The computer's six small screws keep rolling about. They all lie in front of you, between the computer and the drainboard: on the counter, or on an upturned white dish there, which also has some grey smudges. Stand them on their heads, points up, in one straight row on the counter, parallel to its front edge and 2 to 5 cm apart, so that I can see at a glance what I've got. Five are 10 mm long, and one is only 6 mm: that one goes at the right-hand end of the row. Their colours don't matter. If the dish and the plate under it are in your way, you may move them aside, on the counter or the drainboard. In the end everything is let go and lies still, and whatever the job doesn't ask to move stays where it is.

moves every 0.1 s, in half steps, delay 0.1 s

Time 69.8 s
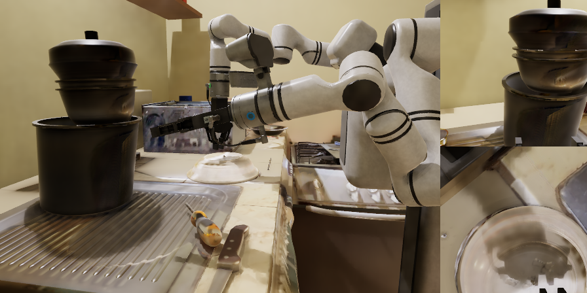C510 R501551488496600500431497428016e550478511 L475525404414525545547499588062e581544375

R502500499504396499500
R503500497504396501500
R503500497502394499500
R502500499502396499500e501502488
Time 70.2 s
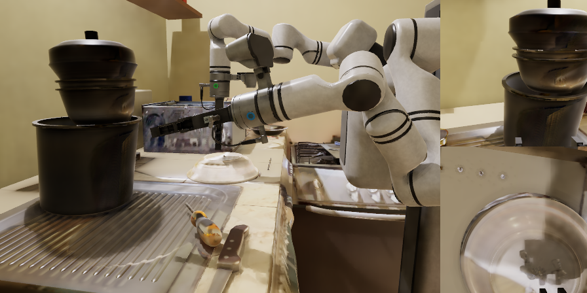C510 R501551488496600500506500400016e550478510 L475525404414525545547499588062e581544375

R504498495502444501500
R504500499500488500500
hold
hold
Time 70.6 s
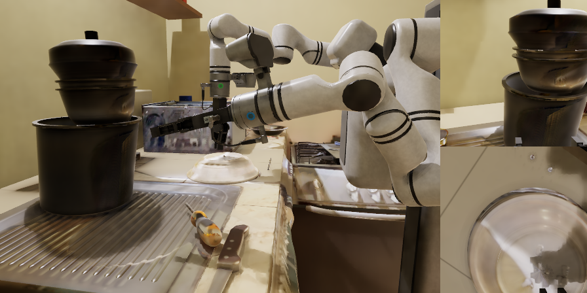C510 R501551487496600500540501408016e550478509 L475525404414525545547499588062e581544375

hold
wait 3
R510510503501500496500
R521520508
R526526511502500494500
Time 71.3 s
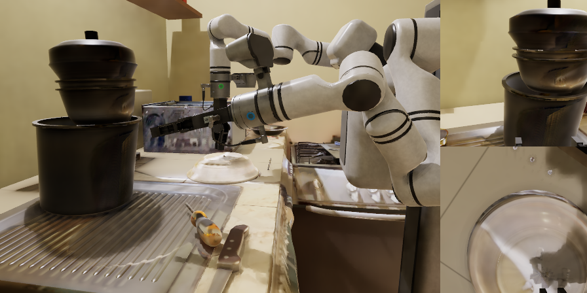C510 R502552488497600500540501408016e550479510 L475525404414525545547499588062e581544375

R525524515
R514520508
R505516504
R499510502
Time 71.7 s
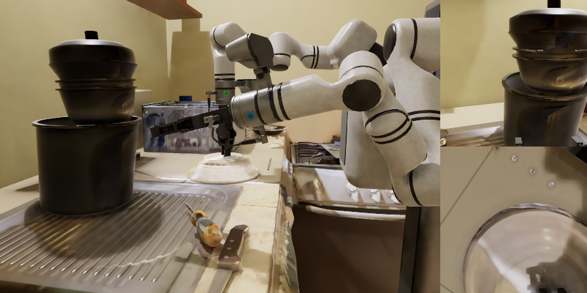C510 R506556489499600500540500408016e550483516 L475525404414525545547499588062e581544375

R500508500
R499506502
R498506501
R498504501501500498490
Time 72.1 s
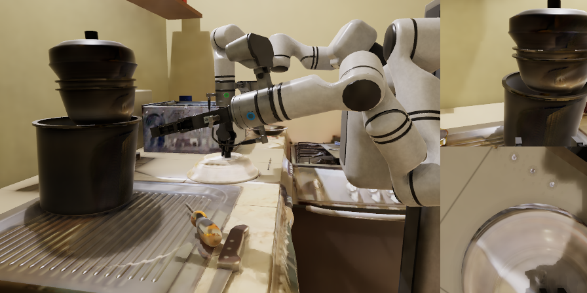C510 R507557489500600500540500408016e550484517 L475525404414525545547499588062e581544375

R498502499501500498490
R498502499502500501495
hold
hold
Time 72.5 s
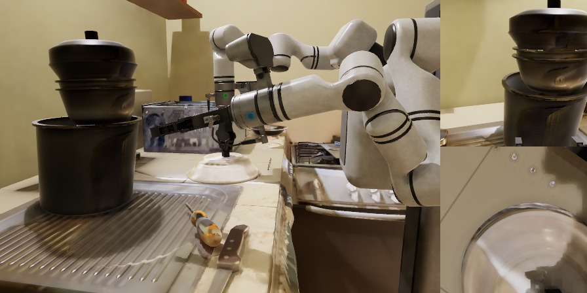C510 R506557489500600500540500408005e550484516 L475525404414525545547499588062e581544375

hold
R500492500500500500506
R500486500
R480468490499500504500
